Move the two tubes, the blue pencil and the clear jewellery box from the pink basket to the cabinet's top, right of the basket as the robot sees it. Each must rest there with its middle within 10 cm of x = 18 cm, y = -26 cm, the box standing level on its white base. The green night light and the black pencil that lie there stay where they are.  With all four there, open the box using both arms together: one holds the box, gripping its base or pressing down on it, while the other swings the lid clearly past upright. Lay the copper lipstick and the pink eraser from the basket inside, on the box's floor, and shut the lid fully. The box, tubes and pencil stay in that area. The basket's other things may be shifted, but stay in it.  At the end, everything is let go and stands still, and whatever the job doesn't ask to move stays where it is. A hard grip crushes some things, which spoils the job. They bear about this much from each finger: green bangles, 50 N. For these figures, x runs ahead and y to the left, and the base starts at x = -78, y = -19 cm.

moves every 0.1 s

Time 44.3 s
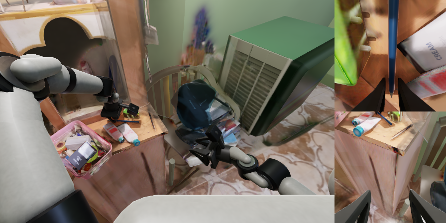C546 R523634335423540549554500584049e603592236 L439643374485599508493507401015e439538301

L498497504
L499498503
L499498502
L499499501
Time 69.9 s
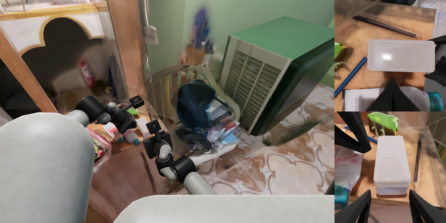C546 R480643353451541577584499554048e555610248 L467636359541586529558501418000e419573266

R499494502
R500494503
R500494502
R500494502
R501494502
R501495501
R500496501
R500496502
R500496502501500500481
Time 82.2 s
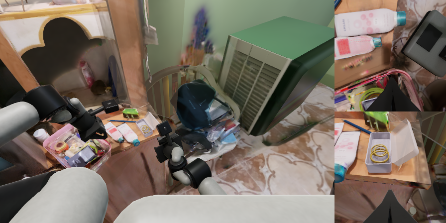C546 R490640347450544575583500555000e562610241 L446622333529595510555492417000e407554249

R513497500499499498500 L490517475492500505500
R516495501498498499500 L483512475493500509500
R522493503498498498500 L480516469491500511500
R514495502e507498499 L491514476493500505500
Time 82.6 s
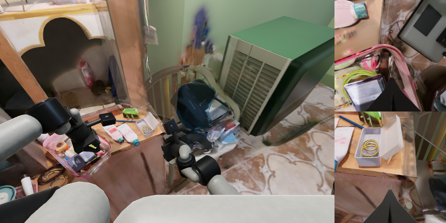C546 R496639347450547573582500557000e566610241 L440628323519598500556489418000e408557246

R516494501498498498500e509498499 L494521488496500503500
R524493501497498498500 L494529495499500503500
R520494502 L495521498
R507498499 L490508508
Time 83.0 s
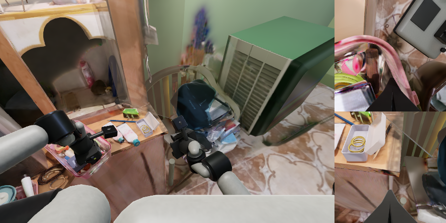C546 R503638348451550571582500557000e569609240 L439637320518598496556486419000e407555247

R499498499 L485502518
R498498499 L481502520
R499498499 L481497521
R499498499 L480495521
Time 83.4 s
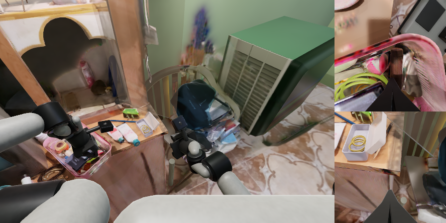C546 R503638348450550571582500557000e570609240 L433637327518598497556487419000e407547255

R499498499 L480498519
R499497500 L495494505500501502522
R499497500e505497505 L507491491500500502522
R499498500e505497505 L515489487500500500517
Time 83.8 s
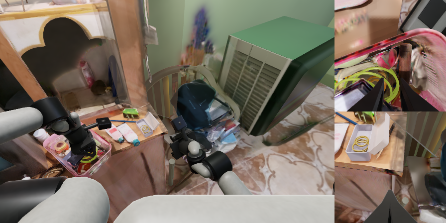C546 R502637347449550570581501559000e570609241 L433636327516599496556488418020e407545257

R502499501 L513491493
L511495496
L509498495
L505499497
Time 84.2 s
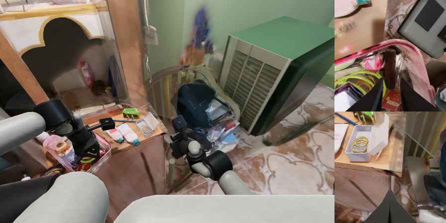C546 R503637348449550570581500558000e571609241 L437634325517598497556488418021e407550252

L502502499
L501506498
R500498501 L499506500
L497504504
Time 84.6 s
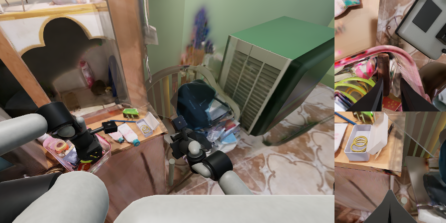C546 R503637348450550570581500558000e571609241 L439636324518598497556487418021e407547254

L496504503
L496503501
L497502499
L497500501
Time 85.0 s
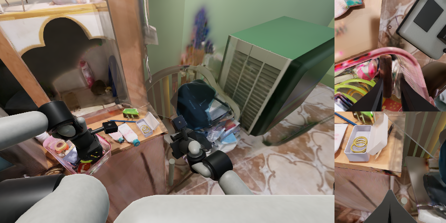C546 R503637348450550570581500558000e571609241 L438637324518598497556487418021e407544257

L497500501
L497500501
L498499501
L498499501
hold
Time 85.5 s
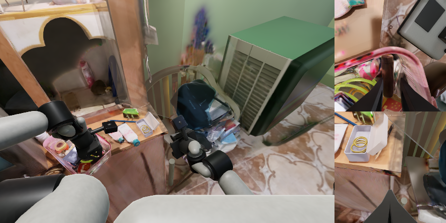C546 R503637348450550570581500558000e571609241 L438637325517598497556488418021e407544257

hold
hold
hold
L500504500
L500509500
